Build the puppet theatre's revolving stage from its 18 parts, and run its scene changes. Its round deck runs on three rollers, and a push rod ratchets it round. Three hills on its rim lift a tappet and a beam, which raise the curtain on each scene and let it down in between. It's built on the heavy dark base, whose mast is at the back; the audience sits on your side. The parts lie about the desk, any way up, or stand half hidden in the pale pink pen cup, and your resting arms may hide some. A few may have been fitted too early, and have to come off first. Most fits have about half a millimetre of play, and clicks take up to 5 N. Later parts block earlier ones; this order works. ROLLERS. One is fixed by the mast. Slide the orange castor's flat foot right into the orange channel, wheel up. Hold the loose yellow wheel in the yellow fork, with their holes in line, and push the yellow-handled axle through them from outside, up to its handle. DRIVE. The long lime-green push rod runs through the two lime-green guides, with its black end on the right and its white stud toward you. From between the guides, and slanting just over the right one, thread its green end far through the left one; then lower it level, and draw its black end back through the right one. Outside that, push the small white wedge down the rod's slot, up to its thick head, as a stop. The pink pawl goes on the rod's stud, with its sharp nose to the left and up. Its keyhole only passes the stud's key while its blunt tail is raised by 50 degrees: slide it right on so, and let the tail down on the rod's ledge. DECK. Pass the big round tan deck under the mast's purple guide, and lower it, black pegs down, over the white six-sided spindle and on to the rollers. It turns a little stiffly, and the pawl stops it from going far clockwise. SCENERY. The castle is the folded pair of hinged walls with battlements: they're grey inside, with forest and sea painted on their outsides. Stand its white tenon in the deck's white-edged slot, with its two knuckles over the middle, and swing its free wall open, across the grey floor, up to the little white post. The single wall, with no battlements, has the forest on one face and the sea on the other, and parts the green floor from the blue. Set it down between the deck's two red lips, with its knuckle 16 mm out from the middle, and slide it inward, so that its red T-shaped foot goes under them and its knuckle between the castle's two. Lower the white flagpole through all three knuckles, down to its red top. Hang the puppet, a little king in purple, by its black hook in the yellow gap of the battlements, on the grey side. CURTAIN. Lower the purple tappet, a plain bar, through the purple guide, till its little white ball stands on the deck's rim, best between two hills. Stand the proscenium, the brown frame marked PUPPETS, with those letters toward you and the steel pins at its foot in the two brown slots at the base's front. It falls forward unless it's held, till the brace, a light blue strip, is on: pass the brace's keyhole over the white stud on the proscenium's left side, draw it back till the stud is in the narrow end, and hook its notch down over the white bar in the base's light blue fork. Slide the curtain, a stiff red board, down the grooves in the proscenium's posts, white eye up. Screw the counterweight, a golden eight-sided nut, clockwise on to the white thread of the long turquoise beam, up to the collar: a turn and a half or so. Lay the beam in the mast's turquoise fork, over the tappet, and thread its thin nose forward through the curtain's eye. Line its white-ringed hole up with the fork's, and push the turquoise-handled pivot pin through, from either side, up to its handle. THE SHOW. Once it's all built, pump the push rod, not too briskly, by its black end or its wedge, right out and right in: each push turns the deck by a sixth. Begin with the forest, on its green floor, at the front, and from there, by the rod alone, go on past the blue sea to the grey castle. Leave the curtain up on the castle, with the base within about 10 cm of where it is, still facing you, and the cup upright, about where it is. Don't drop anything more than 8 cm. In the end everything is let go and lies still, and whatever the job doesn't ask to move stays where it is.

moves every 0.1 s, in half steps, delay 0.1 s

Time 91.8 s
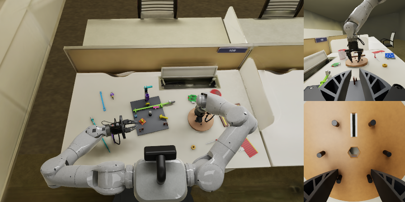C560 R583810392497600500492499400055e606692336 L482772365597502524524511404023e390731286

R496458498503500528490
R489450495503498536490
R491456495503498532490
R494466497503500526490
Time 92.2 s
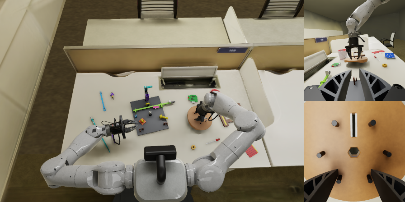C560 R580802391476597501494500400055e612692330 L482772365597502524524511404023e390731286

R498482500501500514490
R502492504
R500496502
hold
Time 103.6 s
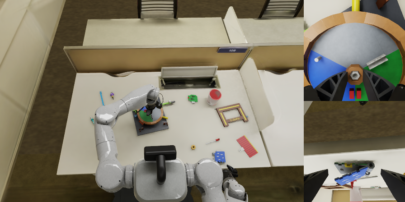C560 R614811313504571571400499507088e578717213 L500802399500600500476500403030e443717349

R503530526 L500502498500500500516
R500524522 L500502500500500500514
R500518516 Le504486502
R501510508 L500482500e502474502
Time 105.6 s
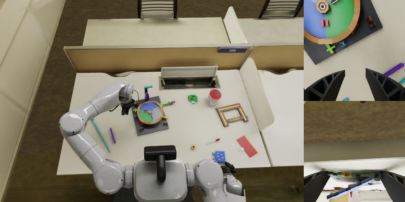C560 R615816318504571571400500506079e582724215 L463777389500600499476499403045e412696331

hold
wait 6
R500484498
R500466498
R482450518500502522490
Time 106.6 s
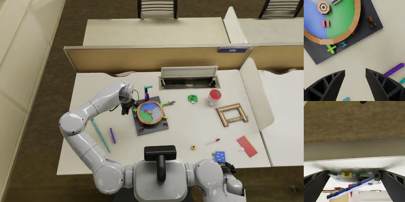C560 R615813317504571570400499506079e583723215 L464777389500600500476500403045e412696331

R465446537500506542490
R450444561497506555490
R437444576494504565490e569518527
R430442589494498559490e580530538
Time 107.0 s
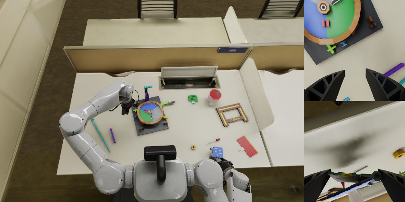C560 R604803327478570568410459513079e589724218 L464777389500600500476500403045e412696331

R430446589491496551490
R428448591490496541490
R427450593489494533490e594522575
R420450592486492525490e614492594
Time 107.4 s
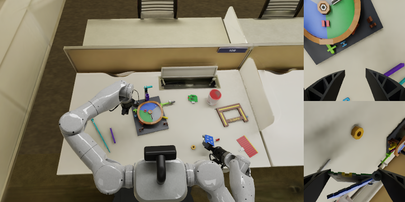C560 R589793345454564561429432518079e606731230 L464777389500600500476500403045e412696331

R418460584480488518490
R414460587479490514490
R416462588477492508490
R410468583472492505490e579452675
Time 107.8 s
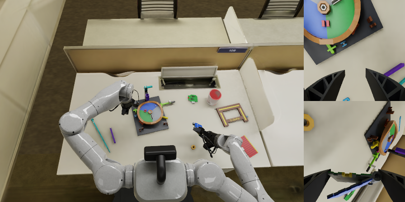C560 R572786362443568547437428528079e625727256 L464777389500600500476500403045e412696331

R407470581470494501490
R403474576466498497490
R399476574461500496490
R394482567457502496490
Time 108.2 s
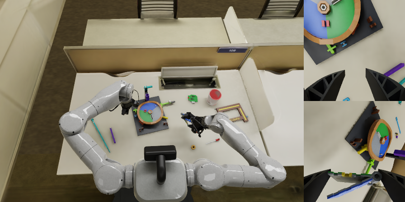C560 R552781378442577527438437547079e631715294 L464777389500600500476500403045e412696331

R392486563455508496490
R387492553452512499490
R382498546446516499490
R381506534442522504490
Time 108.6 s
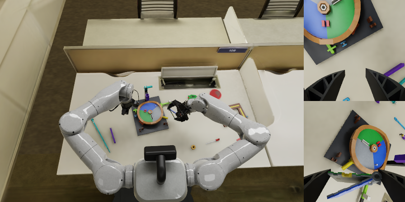C560 R530779388443582502444460573079e617705327 L464777389500600500476500403045e412696331

R378508526442526508490
R395514512447524509490
R408514505453522511490
R436512502467518507490
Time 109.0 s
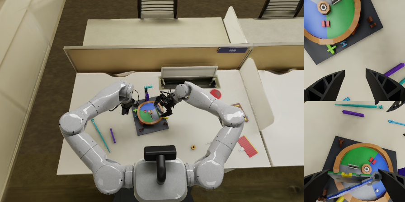C560 R508781391436575481461490592079e599706345 L464777389500600500476500403045e412696331

R454508500476514504490
R476502500488506503490
R492502499
hold
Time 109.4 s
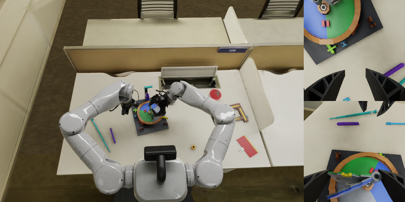C560 R502782391434571477466498594079e593710348 L464777389500600500476500403045e412696331

hold
hold
R498508498498500500504
R498518500
R500518500
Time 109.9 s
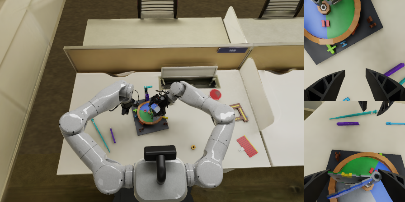C560 R502784391433571477466499594079e592711348 L464777389500600500476500403045e412696331

R502512500
R500510500
R500512500
R500516500
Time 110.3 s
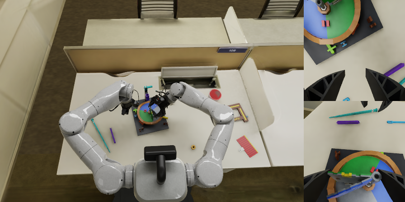C560 R502786391433571477466499594079e592712349 L464777389500600500476500403045e412696331

R500518502
R500518502
R500516500
R500508500
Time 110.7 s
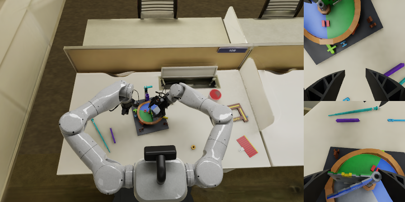C560 R502789391433571477466499594079e591713349 L464777389500600500476500403045e412696331

hold
R502504500
R502504500
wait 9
R500504500
R500506500
R502504500500500500514
R502504500500500500511 Le506480499
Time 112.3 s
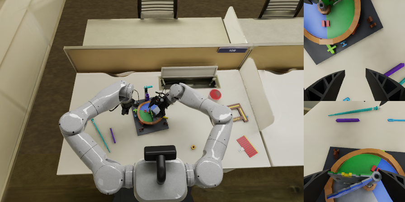C560 R502789391433571477466499594082e591714349 L464777389500600500476500403045e412696331

R500500500500500500507 Le508476499
R498496502 L496496502
R511482505 L512500501497508494500
R523470510 L526504497493514489500
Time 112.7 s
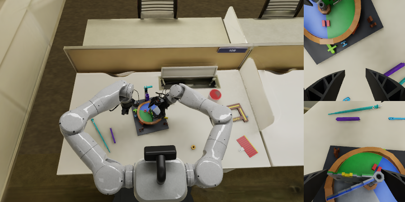C560 R503789391434571477466499594088e593713348 L464777389502600499473500404045e414694332

R542458516498512498500 L554506499488522481493
R554454519496524498500 L576508499484530477493e541504534
R577460527495548494500 L599512501484532475486e557510545
R591472531491566491500 L609514502484532475489
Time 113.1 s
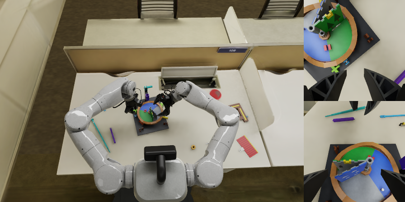C560 R514781396432573489486503599088e601710343 L479778389516598488453496412035e421697337

R607486528489572491494 L615514501484534475486
R613496527489572491494 L615514501484534475491
R615506529489570491487 L602512500484530475494
R612512531491568491487 L586512500486528477500
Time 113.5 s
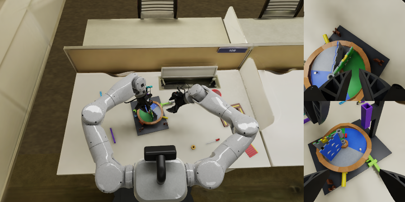C560 R537781403440578518540509591079e616709330 L500779389527592471432497427022e435704346

R608522534491566493487 L560508502488520483500
R606532532491566493487 L542506502491514487500
R606544532489568491487 L522502502497508492500e533490507
R598548533489566491487 L512500501e518474502
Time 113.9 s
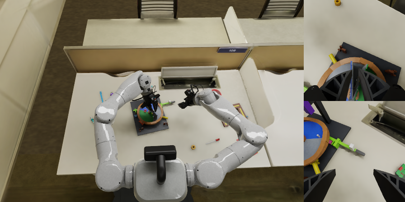C560 R560788412461583539580510559059e622712323 L509781388532586461423500436021e445709349

R592558537489568491487 L501494506
R588564540489570491487 L503494508
R564562536491560491492 L505496506
R547558532493552493500 L504496504
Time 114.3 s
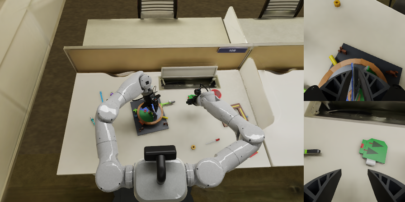C560 R579800420489588545599506513042e620716325 L509781389531587461423499436021e446706350

R526544522495538494500 L502496504e512474499
R517532514496526496500 Le514474499
R505514510498512500500 L496498504
R500504504
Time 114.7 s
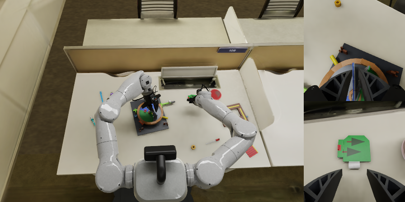C560 R584807423500590544600503492042e617718330 L509781389531587462423500436021e447704350

hold
hold
hold
hold
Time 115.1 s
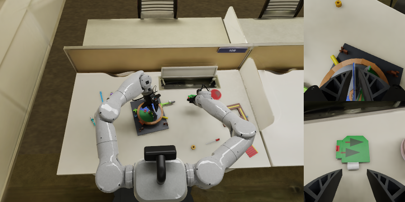C560 R584807423500590544600503492042e616719330 L509781389532587462423500436021e448703350

hold
hold
hold
R499516508500498500494 L506512495498500502495
R497532514498498500494 L511522491496498504495
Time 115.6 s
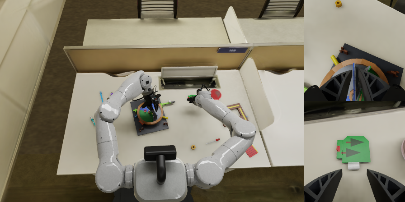C560 R583808424499590544600504493040e615719331 L510781389531587462423500436019e448703350

R502538516498498498494 L513528489498498504495
R504538516 L509528489
R503530512 L505522489
R503524508 L503518490e512494501
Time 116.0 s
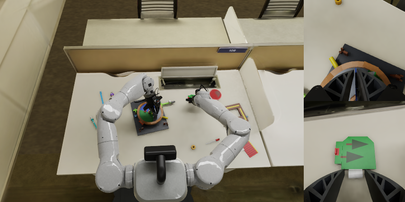C560 R583815427499590543600504493034e612722334 L512786387530587462424498435015e450704350

R503512506 L501512494498500500485e512492501
R504504502 L496504500500502502485
L498500502500500502495
hold
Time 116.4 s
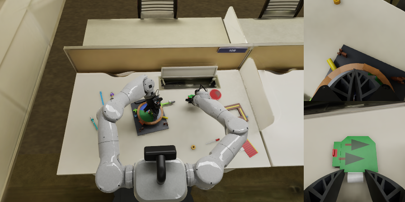C560 R583816428500590543600504493034e611723335 L512787386530587461424498436004e451704350

hold
hold
R502500498500500500466
R502500500500500500466
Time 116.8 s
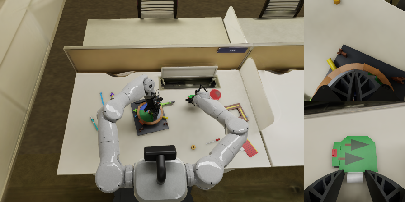C560 R583816428500590543600503493023e611723335 L512787386530587461424497435004e451703350

R500500500500500500477
R500500500500500500477
R500500500500500500477
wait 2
L505500506500488500496
L509500509500478500496
L514500517502462500496
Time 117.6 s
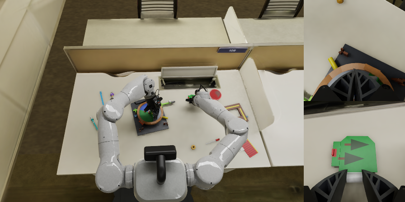C560 R583816428500590543600504493024e611723335 L513787387533587464429497429004e449703350

L518500524502450500496
L515500529502446500496
L513500531502442500496
L509500531502442500496
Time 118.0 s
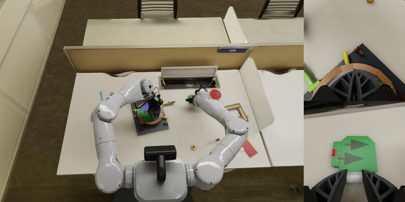C560 R583816428500590543600504493024e611723335 L517787393544588481464498407004e443701348

L507500531502442500496e453510489
L503500534502442500496e453518489
L503500532502442498496
L499502530502442498496
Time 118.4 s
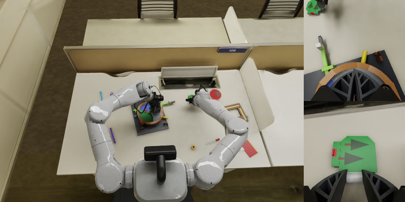C560 R583816428500590543600504493024e611723335 L518787402546589503508499400004e435702346

L497502528502442498496
L493502527502442498496
L491502527502444498496
L488502523500448498496
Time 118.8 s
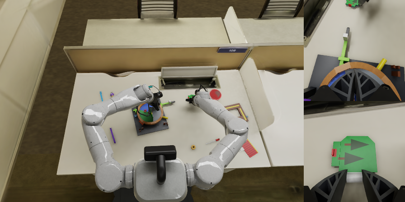C560 R583816428500590543600504493024e611723335 L515787409540588525550502413004e430707345

L488502519500450498496
L491502513500462498496
L495502507500476498496
L500502502500488498496e502490500
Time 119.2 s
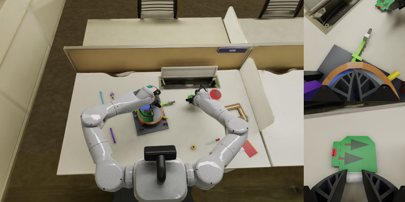C560 R583816428500590543600504493024e611723335 L512787413531588535572502431004e428712344

L504502498e502488502
L504500496
L504500496
L504500498
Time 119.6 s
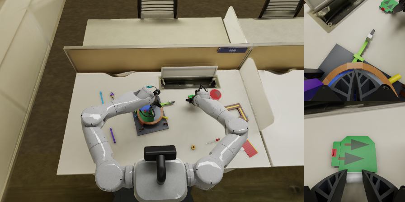C560 R583816428500590543600504493024e611722335 L512787413531588536574501432004e429711344

L504500498
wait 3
R500482500 L502500498500500500514
R498462500 L502500498500500500513
R470444497515484487490 L500500500500500500510
R441438492528470473490 Le504476502
R410440481537456464490 L498482502e504464500
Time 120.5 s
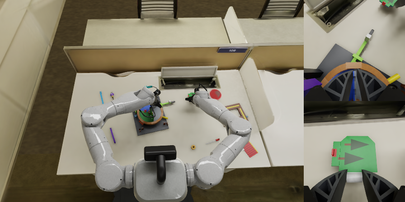C560 R578806427504585552600493504024e613719334 L513788412532588535574500432016e429710344

R399438478542450460490 L496462504
R391438470543450462490 L492448503503514508500
R391436470545450464490 L482444500503528514500
R388438467547450463490 L460428500494542521500
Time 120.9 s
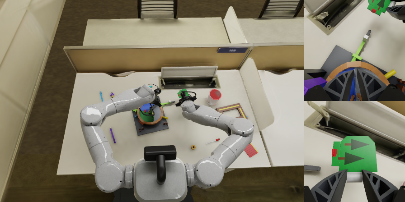C560 R558792424503561579586458529024e613717334 L511779411530590532565505424016e430702344

R390442462547450463490 L439420494484554526500e535386485
R388446461549450463490 L433418490480562520505e554374481
R391448458549452463490 L422414485473572517505e565392486
R393458454549452465490 L420422484473572515500e560428492
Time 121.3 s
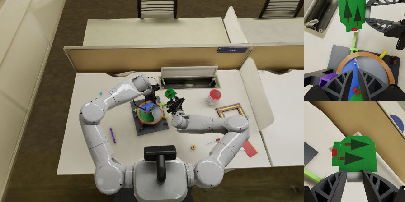C560 R536779417484529594557425533024e608717338 L506769410532594513537501407019e435690343

R395460454551452465490 L420434480475572512500e554460501
R409474457543460468490 L430452483481558510500e541480504
R422480461538466472490 L451470491489538507500
R445486473530476481490 L480488500498514502500
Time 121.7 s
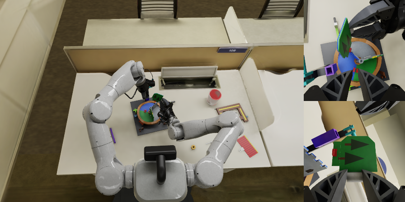C560 R516772408459504591529406517024e602717343 L495759407528595490500490401020e442684343

R464492481521484486490e485508510 L496500498
R483498492509492493490e496508502 L496502498
R496502498 L496498498
L496498498
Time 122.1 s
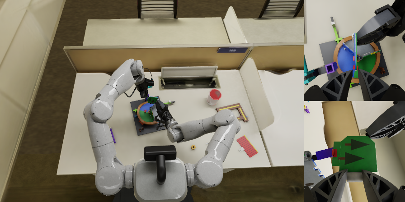C560 R512770406453498588523403510024e599717345 L495760406528595490499490400020e443684343

L496498500
hold
hold
hold
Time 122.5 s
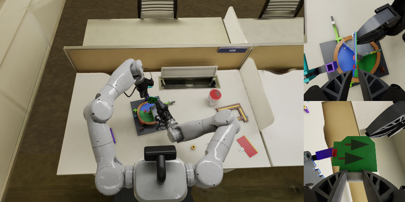C560 R512770406453498588523403510024e599717345 L495759406528595490499490400020e442684343

hold
L504516496
L506532495
L507540493
L507542493
L507534493500500498494
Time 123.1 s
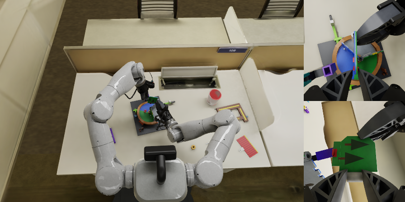C560 R512770406452498588523403510024e599718345 L496766406528596491499491400020e442686344

L508528495498500498494
L504514498
L502508500
L500502500500500500485
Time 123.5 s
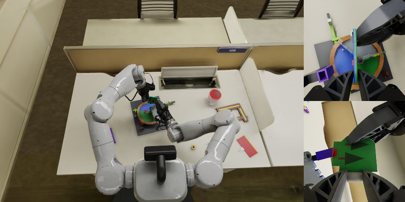C560 R512770406452498588523403510024e599718345 L497769405529595490499490401015e442687344

L502502498500500500485
hold
hold
hold
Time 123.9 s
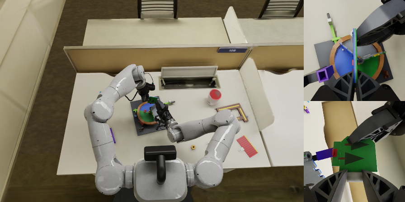C560 R512771406452498588523403510024e599718345 L497769405528595490499490400004e442687344

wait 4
R500500500500500500514
R500500500500500500512
R500500500500500500510
L496500504
L496500502
